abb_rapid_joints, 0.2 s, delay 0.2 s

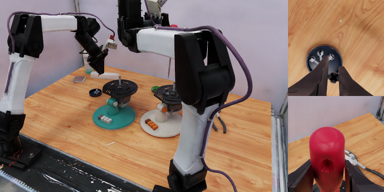R joints 48 88 78 9 84 1, 363 -153 371, 81 -58 -1, -58 -81 0, 28. L joints -7 122 113 -61 27 53, 466 199 141, 24 -49 -84, -90 -43 -1, 10. Camera -369 -308 585, 81 28 -52, 33 -94 1
T_ROB_R: MoveAbsJ [48.1,88.0,77.9,9.2,84.0,0.8], vmax, fine, tool0;
T_ROB_R: g_MoveTo 28.2;
T_ROB_L: MoveAbsJ [-6.7,121.7,112.5,-60.5,27.2,53.4], vmax, fine, tool0;
T_ROB_L: g_MoveTo 9.9;

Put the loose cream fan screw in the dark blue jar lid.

T_ROB_R: MoveAbsJ [48.1,88.0,78.0,8.8,84.0,1.0], vmax, fine, tool0;
T_ROB_R: g_MoveTo 0.0;
T_ROB_L: MoveAbsJ [-4.5,124.3,108.5,-59.2,25.1,57.1], vmax, fine, tool0;
T_ROB_L: g_MoveTo 4.9;
